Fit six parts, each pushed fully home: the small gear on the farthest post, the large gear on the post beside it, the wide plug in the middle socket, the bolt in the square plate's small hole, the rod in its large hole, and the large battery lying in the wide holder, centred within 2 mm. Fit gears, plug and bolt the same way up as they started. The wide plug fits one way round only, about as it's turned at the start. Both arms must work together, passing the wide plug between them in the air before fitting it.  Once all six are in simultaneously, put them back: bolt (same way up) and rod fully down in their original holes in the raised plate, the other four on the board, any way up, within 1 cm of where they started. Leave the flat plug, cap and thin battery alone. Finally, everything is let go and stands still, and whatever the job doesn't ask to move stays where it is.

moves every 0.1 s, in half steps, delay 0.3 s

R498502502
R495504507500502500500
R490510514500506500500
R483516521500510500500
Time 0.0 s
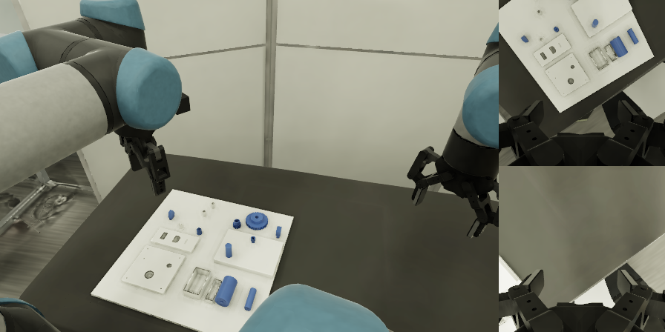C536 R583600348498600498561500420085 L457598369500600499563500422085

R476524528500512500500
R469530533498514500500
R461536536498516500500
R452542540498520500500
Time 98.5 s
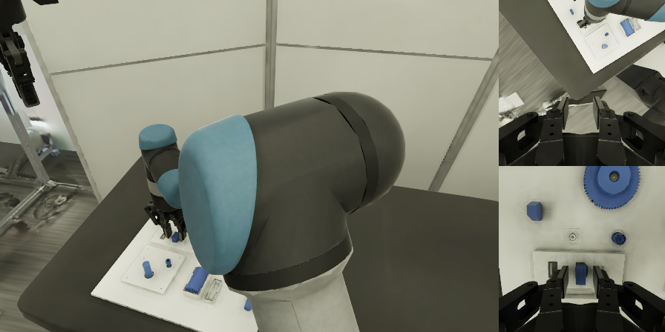C536 R456665398500600500596500471030 L412559377499600499563500422030

R500500500500500500488
R500500500500500500489
R500500500500500500489
R500500500500500500489
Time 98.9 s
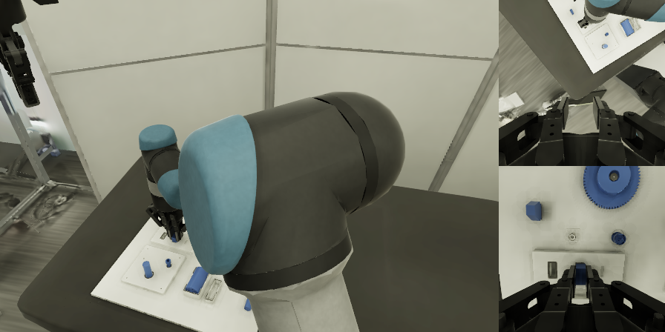C536 R456665398500600500596500471011 L412559377499600499563500422030

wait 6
R500498500
R498496500
R498492500
R498488502
R498482502
R496478503
R521446503502494500490
R545416505502490500490
R539428506502490502490
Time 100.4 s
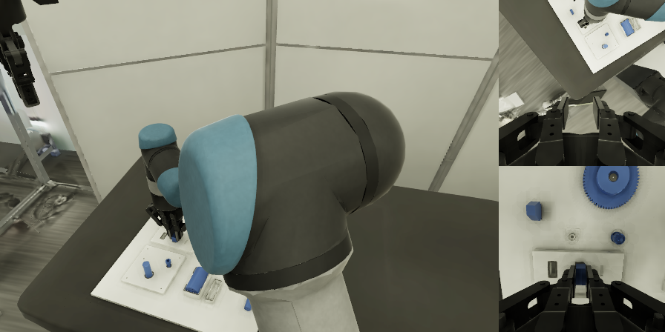C536 R456665398500600499596499471011 L412559377499600499563500422030

R517464505
R500490502
R500492502
R500492502
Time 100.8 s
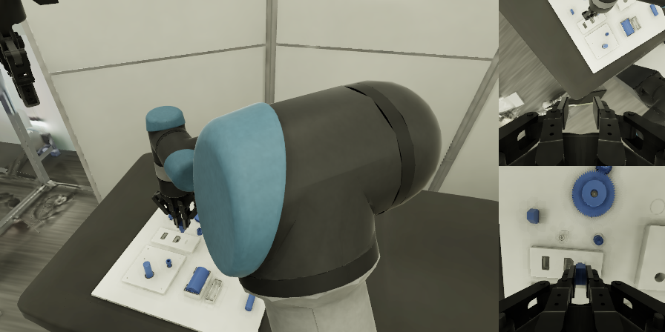C536 R462655398500600499597500476012 L412559377499600499563500422030

R500494502
R500494500
hold
hold
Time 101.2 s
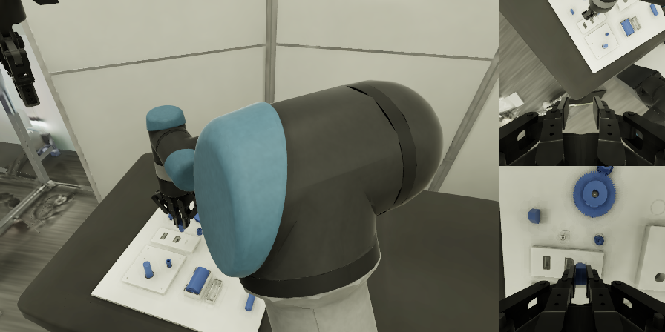C536 R461654398500600500597500476012 L412559377499600499563500422030

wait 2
R538502510
R633506532
R746512542
R808514528
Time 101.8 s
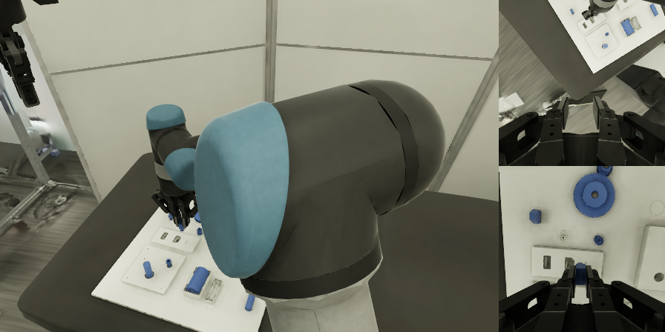C536 R462654399500600500597500476012 L412559377499600499563500422030

R706510510
R670510489
R617508486
R597508487
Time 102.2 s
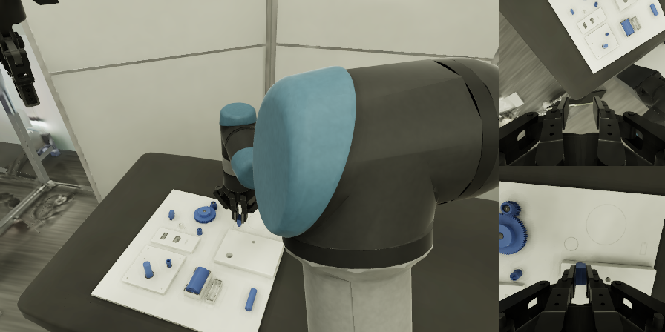C536 R508656404500600500597500476011 L412559377499600499563500422030

R524502498
hold
hold
hold
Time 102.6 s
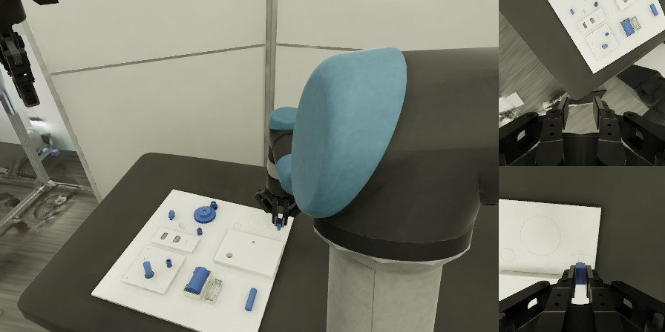C536 R523657402500600500597500476012 L412559377499600499563500422030

R500510500
R500518500
R500524498
R502526498
R502526498498500500490
R502528498
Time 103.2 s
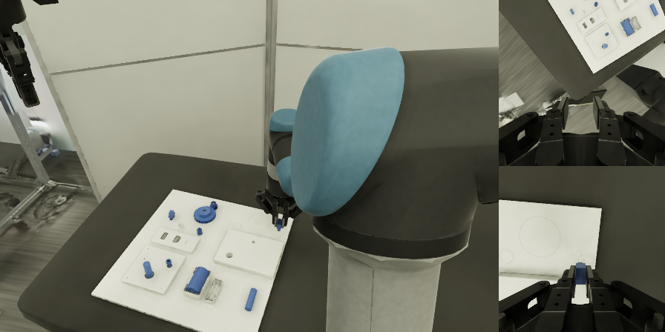C536 R523659402500600500597500476012 L412559377499600499563500422030

R500524498
R500520498
R500514498
R500512498
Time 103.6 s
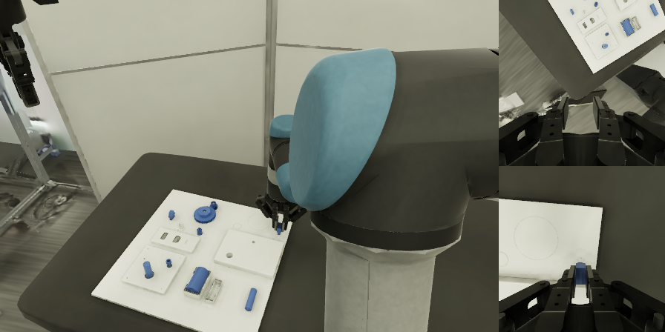C536 R523663402500600500597500476012 L412559377499600499563500422030

R500512498
R500512498
R500510498
R500510498
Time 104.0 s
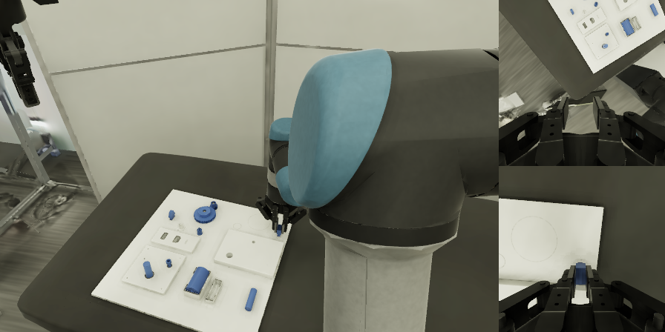C536 R523664402500600500597500476011 L412559377499600499563500422030

R500508498
R500508498
R500504498498500500519
R500502500498500500519
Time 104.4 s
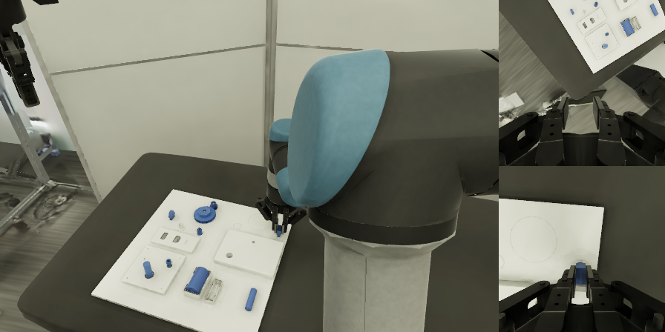C536 R523665402500600500597500476011 L412559377499600499563500422030

R500500500498500500519
R500498502500500500508
R500482500
R500468502
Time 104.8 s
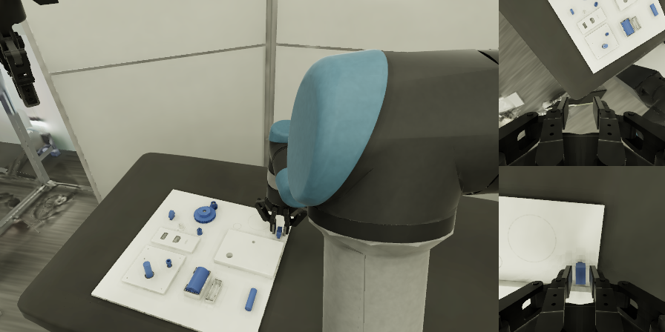C536 R523665402500600499597500476026 L412559377499600499563500422030

R483446507500518500518
R468436515500534500518
R472450513502530500515
R487476506502512500500
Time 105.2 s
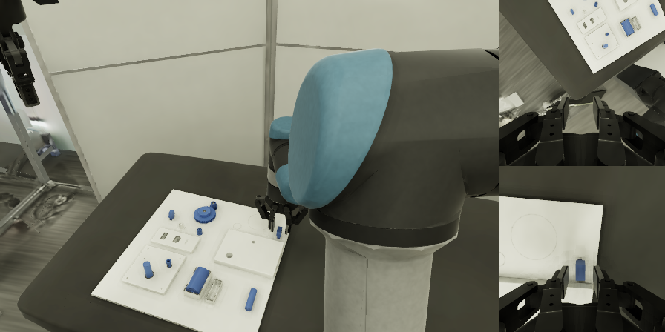C536 R523662402500600499597500475031 L412559377499600499563500422030

R498492500
R498492500
R498492500
R498492500
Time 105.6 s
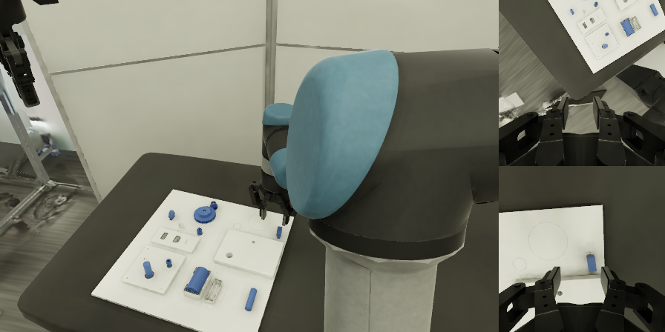C536 R519656403500600499592500461048 L412559377499600499563500422030

R498494502
hold
hold
hold
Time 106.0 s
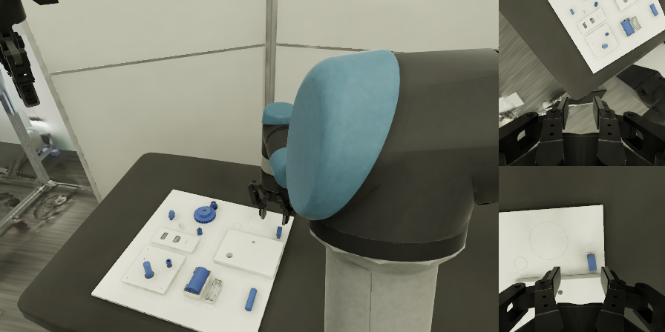C536 R519655403500600499592500461048 L412559377499600499563500422030

R494500503
R480502513500508500500
R458504527500518500500
R434510541500530498500
R414514546500536498500
R398520548500542498500
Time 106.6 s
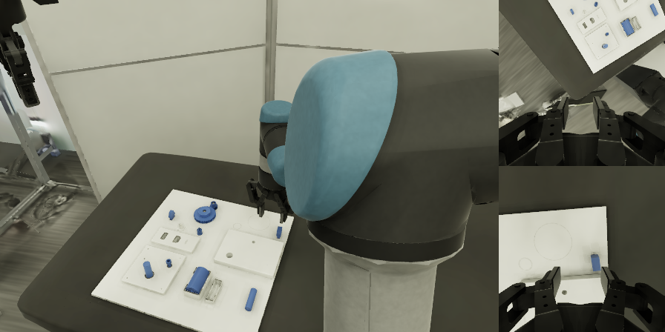C536 R517655405500600500591500459048 L412559377499600499563500422030

R388524546498544500500
R381528543498544500500
R382530535498542500500
R389530526500540500500
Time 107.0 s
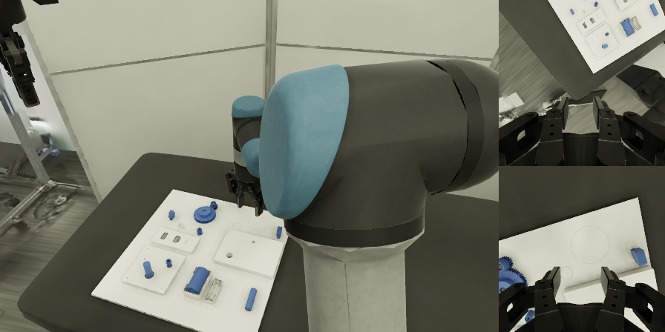C536 R498656415500600500577500436048 L412559377499600499563500422030

R404530517500534500500
R425526512500526500500
R454520505498516500500
R480514501498508498500
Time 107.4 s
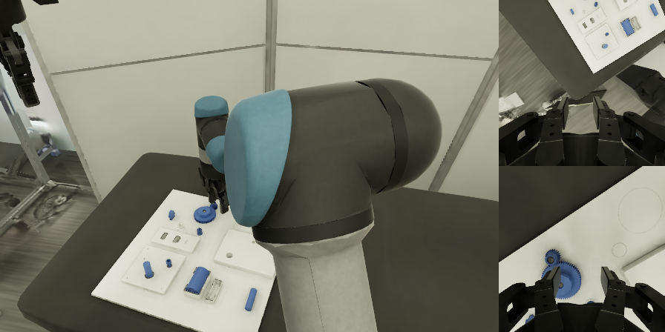C536 R478660420500600501558501419048 L412559377499600499563500422030

R496512499
R500510498
R500510498
R500510498
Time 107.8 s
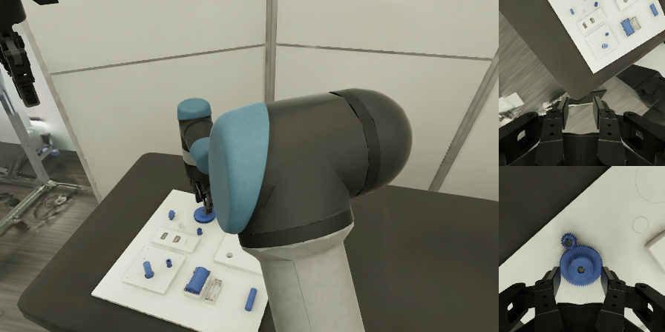C536 R472661421500600500552500415048 L412559377499600499563500422030

R500510498
R502508498
R502504500
hold
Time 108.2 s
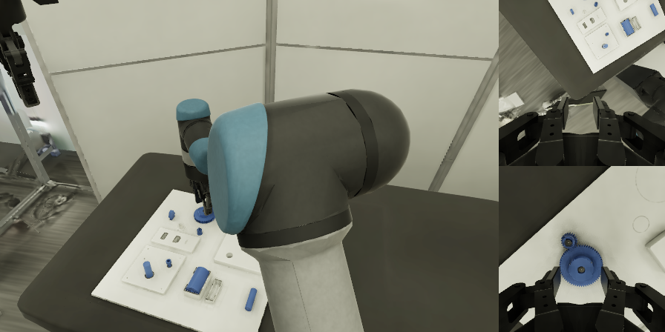C536 R472662421500600500552500415048 L412559377499600499563500422030

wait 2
R500508500
R500514502
R502516502
R502514500
R502510500
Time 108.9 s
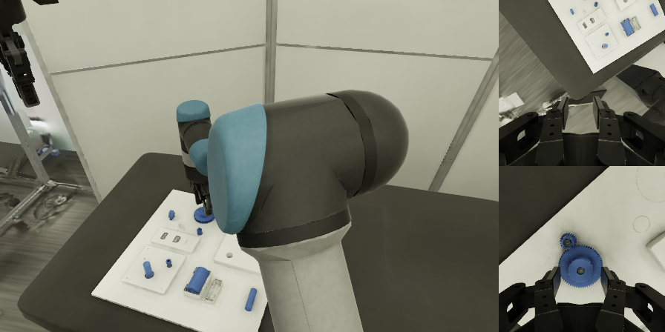C536 R472663421501600500552500415048 L412559377499600499563500422030

R500508500
R500506500
hold
hold
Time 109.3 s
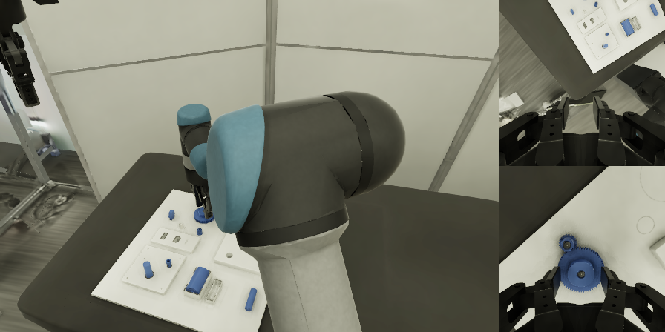C536 R472665421501600500552500415048 L412559377499600499563500422030

hold
R500500500500500500460
R500500500500500500460
R500500500500500500460
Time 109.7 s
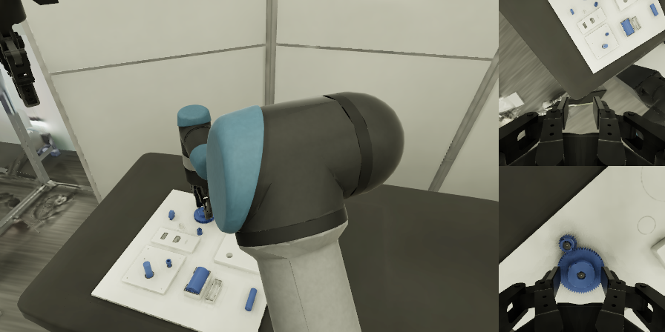C536 R472666421501600500552500415048 L412559377499600499563500422030

R500500500500500500469
R502498498500500500469
R502498498500500500469
hold
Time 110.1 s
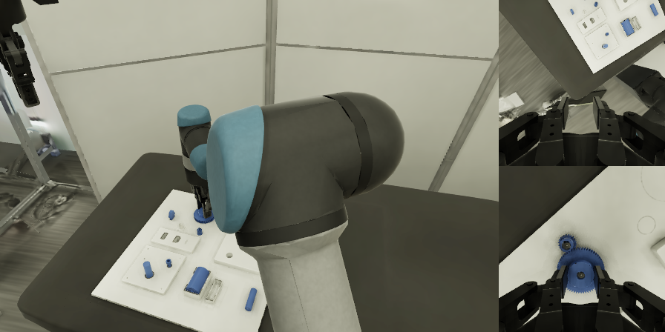C536 R472666421501600500552500415031 L412559377499600499563500422030

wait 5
R500498500
R500496500
R500490502
R498486502
R499480504
R499476504
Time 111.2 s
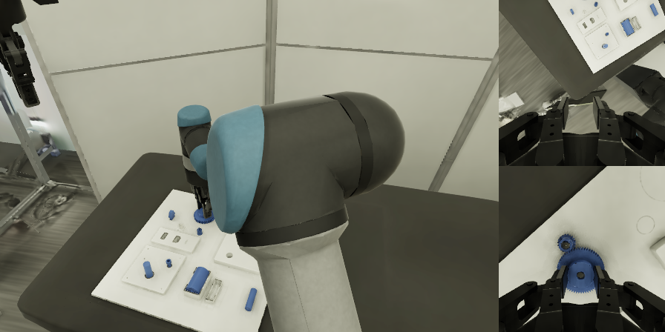C536 R472666421501600500552499415031 L412559377499600499563500422030

R499472504
R497470505
R520442501502516502490
R544414497502534502490
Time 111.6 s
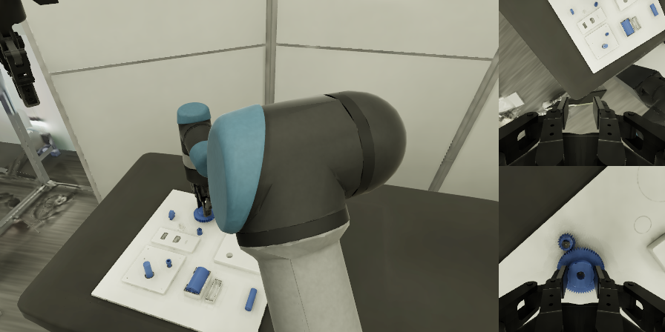C536 R472664421501600499552499415031 L412559377499600499563500422030

R540428498502530502490
R516464499502512500490
R498492502
R498494502
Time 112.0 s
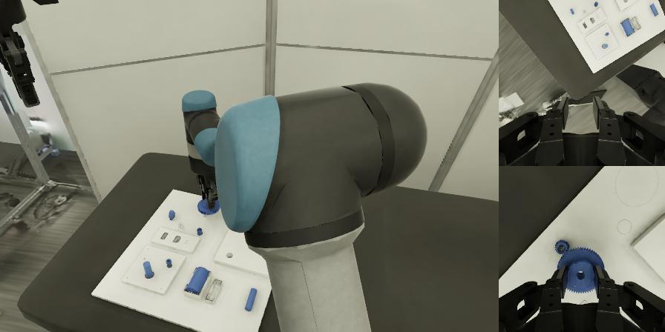C536 R478653420500600499539499408031 L412559377499600499563500422030

R498494502
R498494502
R498494502
R498494502
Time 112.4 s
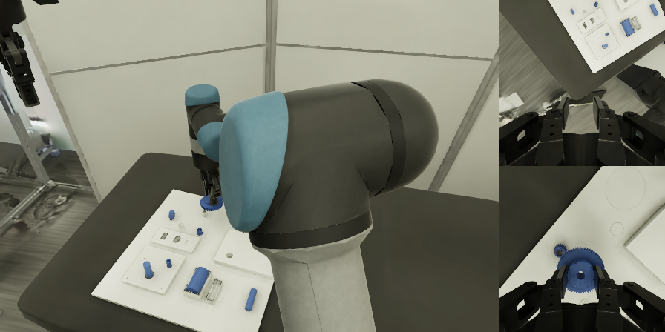C536 R478652420500600500539499408031 L412559377499600499563500422030

R500496500
hold
hold
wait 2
R540514498500502500490
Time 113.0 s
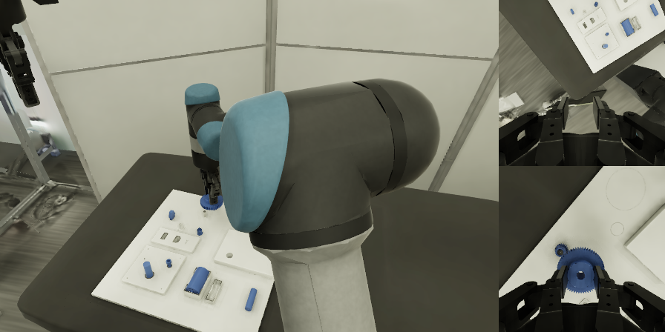C536 R478652420500600500539500408031 L412559377499600499563500422030

R628546488500504500490
R703572468500506500490
R688566460
R599534474
R527510492
hold
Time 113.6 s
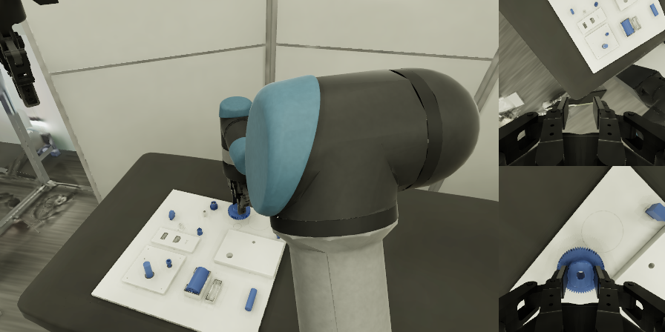C536 R501660417500600500537500407031 L412559377499600499563500422030

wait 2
R504504497498502502490
R504508497497502505490
R504510497
R502510500
R500512500
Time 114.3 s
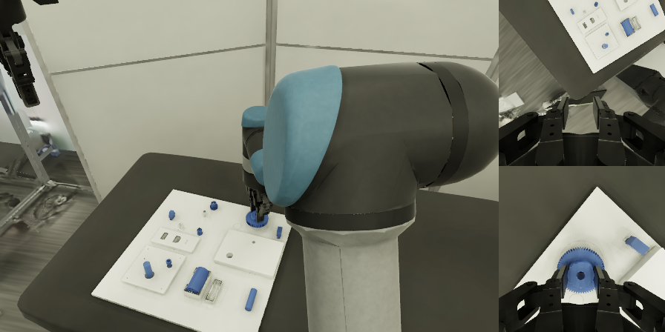C536 R509663415500600500537500407031 L412559377499600499563500422030

R500514500
R500512500
R500512500
R500512498
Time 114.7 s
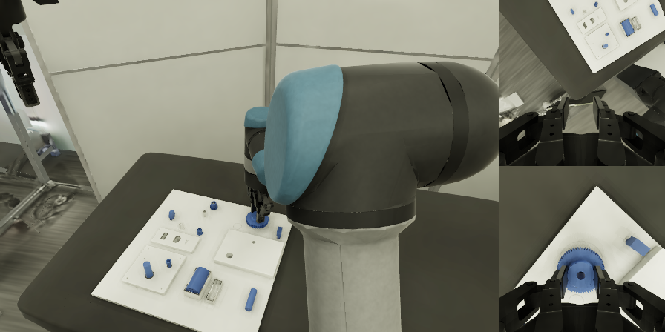C536 R509664415499600499536500407031 L412559377499600499563500422030

R500512498
R500510498
R500510500
R500510500498500500517
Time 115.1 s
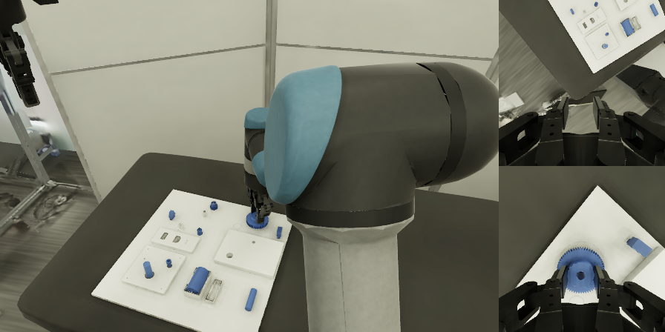C536 R509664415498600499536500407031 L412559377499600499563500422030

R500506500500500500517
R500500500500500500517
R502500500500500500510
R500490500
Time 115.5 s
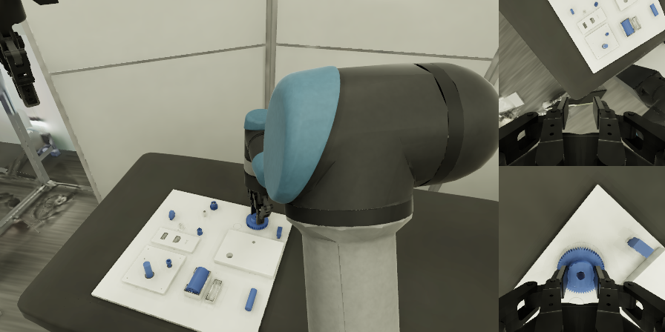C536 R509665415498600499536499407035 L412559377499600499563500422030

R500482500
R485458508502486498484
R470440515504470497484
R472450515504474497486
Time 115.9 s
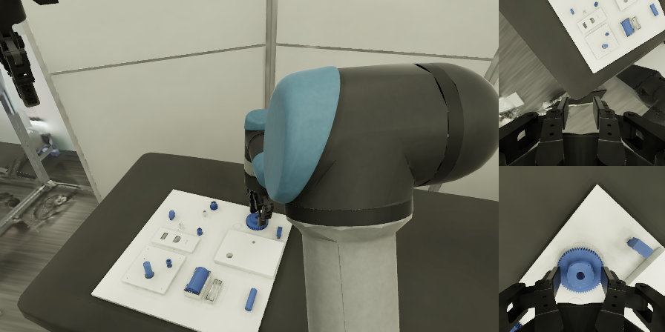C536 R509665415499600498536499407048 L412559377499600499563500422030

R487474506502488500500
R498492502
R500492502
R500492502
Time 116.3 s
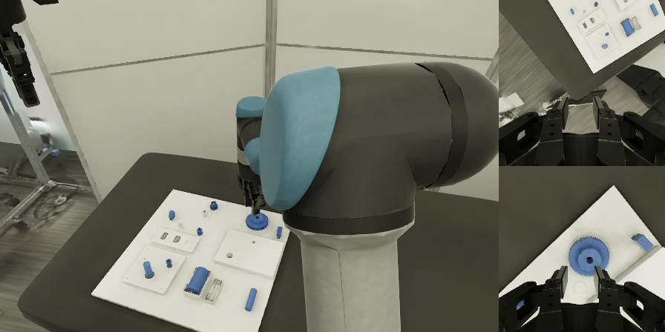C536 R505658416500600499548499412032 L412559377499600499563500422030

R500494502
R500496500
hold
hold
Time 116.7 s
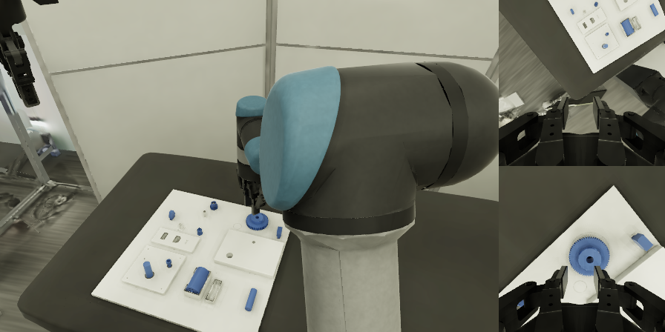C536 R505658416500600499548499412032 L412559377499600499563500422030

hold
R485500510
R446506533
R398516557
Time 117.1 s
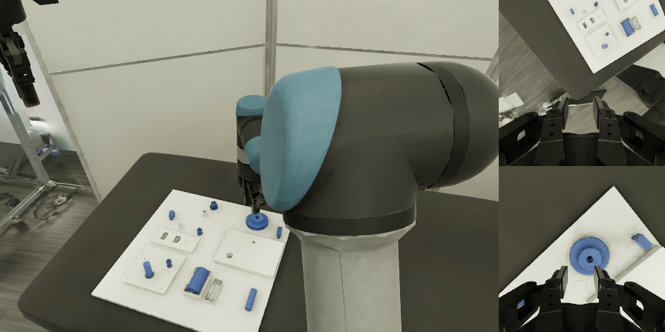C536 R505657416500600500548500412032 L412559377499600499563500422030

R362528564
R363534554
R400530532
R451520512
